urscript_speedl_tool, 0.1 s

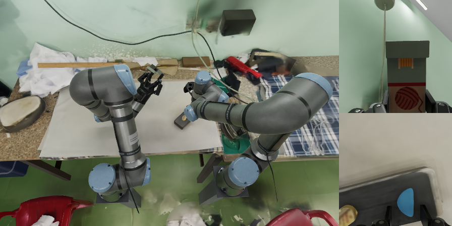R 170 1034 615, 0 100 -1, 84 0 54, 42. L -48 734 651, 59 -51 62, 72 -1 -69, 48. Camera 1078, 1 87 50, 100 -1 0

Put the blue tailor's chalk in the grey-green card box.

speedl(in_tool([0.000, 0.000, 0.000, 0.00, 0.00, 0.00]), a=5) # right
rq_move(134) # right
speedl(in_tool([0.000, 0.000, 0.000, 0.00, 0.00, 0.00]), a=5) # left
rq_move(233) # left
